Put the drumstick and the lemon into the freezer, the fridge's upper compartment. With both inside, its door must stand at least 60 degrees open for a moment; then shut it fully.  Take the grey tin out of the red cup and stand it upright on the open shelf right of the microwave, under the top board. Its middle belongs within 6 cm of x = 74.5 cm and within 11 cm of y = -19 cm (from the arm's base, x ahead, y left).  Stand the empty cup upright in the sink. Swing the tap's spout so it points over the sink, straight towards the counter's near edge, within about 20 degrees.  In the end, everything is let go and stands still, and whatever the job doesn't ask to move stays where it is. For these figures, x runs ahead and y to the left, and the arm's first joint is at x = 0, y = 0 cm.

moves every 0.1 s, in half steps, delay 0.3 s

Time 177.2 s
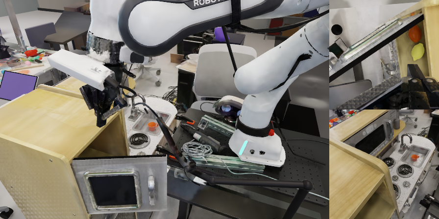C533 R464584352480598491413487548001e596510373

R518518464506508487500
R517506478503506488500
R516498488501506490500
R517498490500506492500
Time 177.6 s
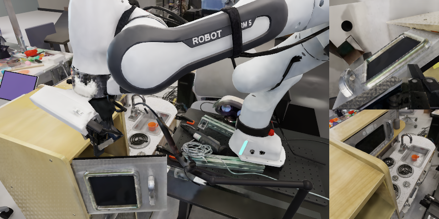C533 R465592342486599495415491551001e592514368

R517498490500506492500
R520498489500504492500
R515498490500504492500
R510498492
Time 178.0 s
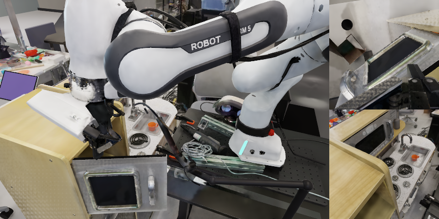C533 R465592341487599496415491552001e591515367

R505500497
hold
hold
hold
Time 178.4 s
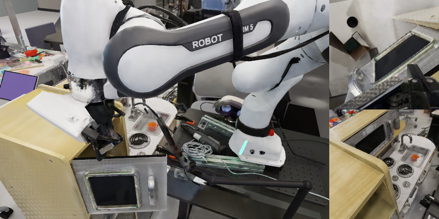C533 R467592340491599497416494553001e591515367

hold
hold
hold
hold
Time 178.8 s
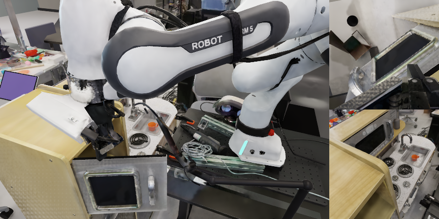C533 R467592340491600497416494554001e591515366

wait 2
R499528504503500505500
R500556508506500508500
R500592516513502514500
R497620526519502522500
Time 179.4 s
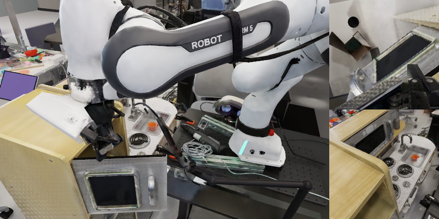C533 R467592340491600496416494554001e591516365

R495598555529502531500
R495564579535502539500
R492526589540502544500
R489504586539504546500
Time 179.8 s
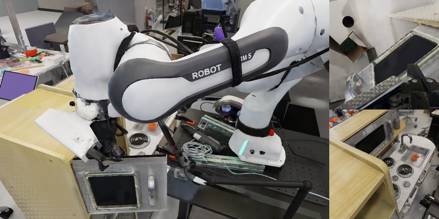C533 R467606342486599502418487556001e594521361

R481494590541506547500
R475492593543508547500
R464490592545508548500
R459488590547508548500
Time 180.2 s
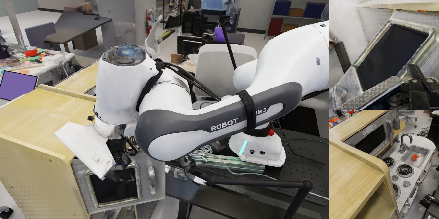C533 R465610352469593519423464553001e602531354

R451486580540506542500
R447486571536504537500
R451484557526502526500
R454486547518500517500
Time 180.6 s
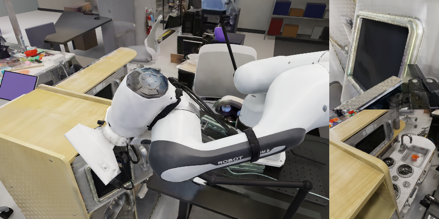C533 R460611362454581536434442547001e607544349

R466486534511500513500
R476486518506498510500
R484488506504496507500
R490490497503496505500
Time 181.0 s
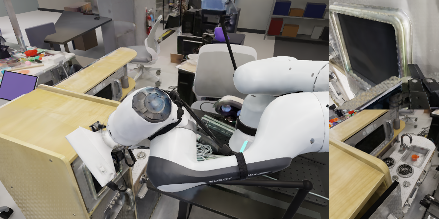C533 R455610369448573544441432543001e607553346

R491490495503496505500
R491490495503496505500
R491490495503496505500
R491490495503496505500
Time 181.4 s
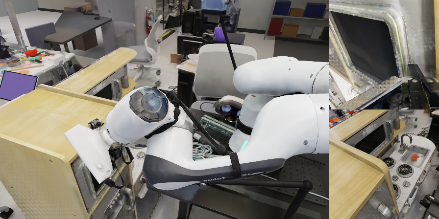C533 R454610370448572545441431543001e606554345

R492490498
R494492500
R495494503
R495494505
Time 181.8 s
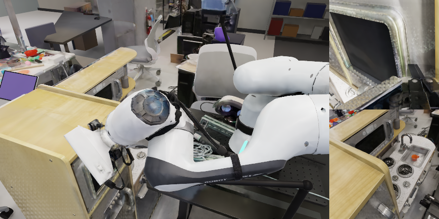C533 R454610369446571545441430540001e606554345

R495494505
R496494505
R496496505
R496496505
R496496505
R496496505
R496496505
R511476489498500501514
R528458473
R537426454499500502536
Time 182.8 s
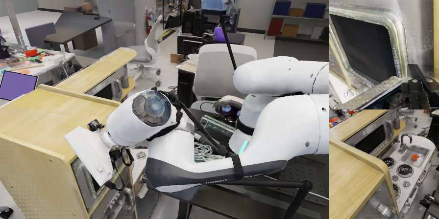C533 R453609369446571545442429540001e607553346

R543400443500502500527
R538402450499502498539
R542430460498504493532
R537470479498506491523
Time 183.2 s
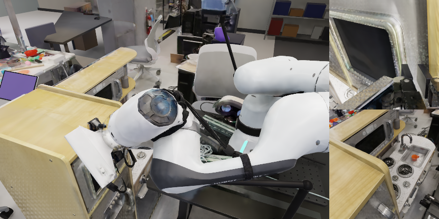C533 R455601363442569544443427539021e610552346

R534498491499506489514
R530510498499506489505
R529512500499506489500
R529512500499506489500
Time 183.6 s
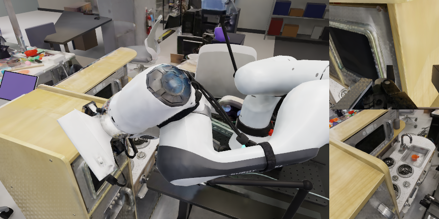C533 R457591358441568543444427539053e613551348

R529512500499506489500
R527510501500506492500
R521506500500504494500
R514504502
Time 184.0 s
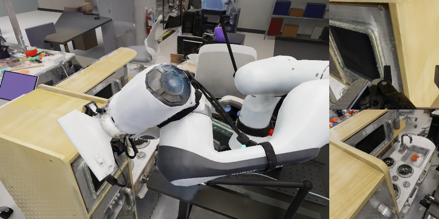C533 R458592358443569544443428540053e613550348

R508502502
R501502502
R499502504
R499500504
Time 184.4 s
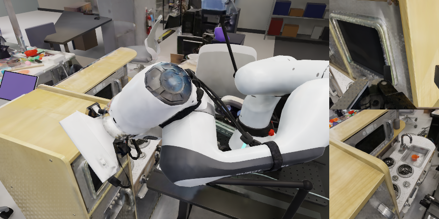C533 R460592358445571544442430541053e614550348

R499500504
hold
hold
hold
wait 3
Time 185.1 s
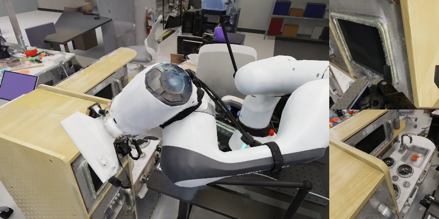C533 R460592358445571545442429541053e614551348

hold
hold
hold
hold
hold
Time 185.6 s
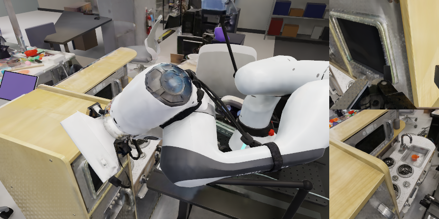C533 R460593359445571545442429541053e614551348

hold
hold
hold
hold
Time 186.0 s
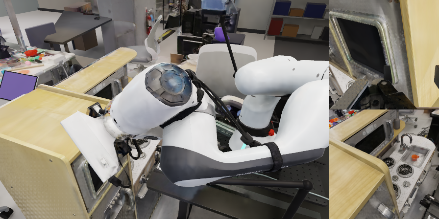C533 R460592359445571545442429541053e614551348

hold
hold
hold
hold
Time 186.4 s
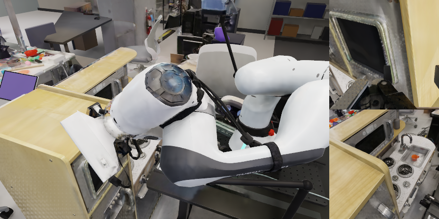C533 R460592359445571545442429541053e614551348

hold
hold
hold
hold
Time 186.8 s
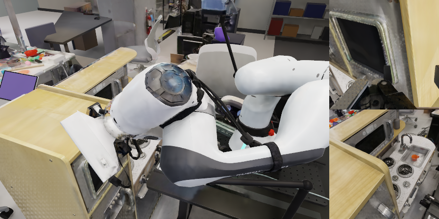C533 R460592359445571545442429541053e614551348

done
